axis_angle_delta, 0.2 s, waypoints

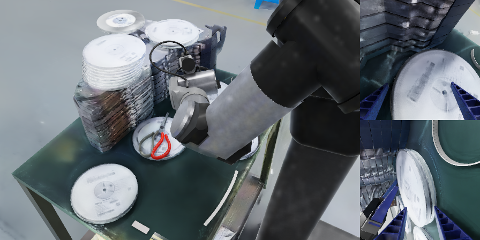R 251 -231 34, 80 37 -47, -42 -19 -89, 44. L 373 -164 39, 33 -70 -63, -77 -58 25, 100. Camera -21 601 733, 37 -61 -70, -86 -51 -1

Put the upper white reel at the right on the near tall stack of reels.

right position: 0.6 0.2 -0.5; rotation: -0.53 0.43 0.73 0.2; gripper: 4.4
left position: -0.3 -0.2 -0.3; rotation: -0.41 0.90 0.11 0.5; gripper: 10.0
